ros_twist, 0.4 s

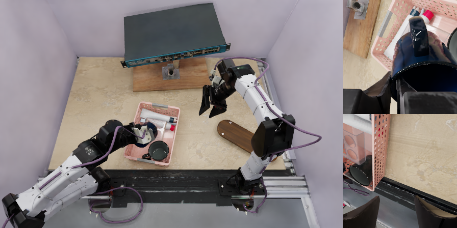R 277 -144 187, -1 46 -89, 1 -89 -46, 49. L 208 142 188, 64 -59 -49, -74 -32 -59, 7. Camera -160 17 970, 48 -1 -88, 0 -100 1

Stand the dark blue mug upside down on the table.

right_twist: {linear: {x: -0.022, y: 0.092, z: 0.056}, angular: {x: 0.19, y: 0.42, z: -0.15}}
right_gripper: {position: 0.048}
left_twist: {linear: {x: 0.009, y: -0.006, z: 0.007}, angular: {x: -0.18, y: -0.21, z: 0.04}}
left_gripper: {position: 0.000}
